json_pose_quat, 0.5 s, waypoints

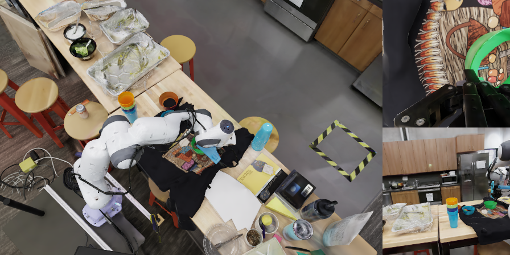R 543 -277 83, -2 17 -99, 5 99 16, 2. Camera 19 -553 1449, 36 29 -89, 64 -77 1
{"arm": {"position": [0.543, -0.277, 0.083], "rotation": [0.012, -0.022, -0.996, -0.083], "gripper": 0.002}}

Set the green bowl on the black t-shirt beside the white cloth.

{"arm": {"position": [0.554, -0.280, 0.074], "rotation": [-0.002, -0.017, -0.996, -0.092], "gripper": 0.000}}
